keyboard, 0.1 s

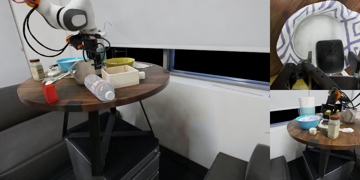R -236 188 864, -1 97 25, -60 -21 78, 68. Camera 221, -2 37 93, 100 4 0

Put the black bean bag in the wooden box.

> x1
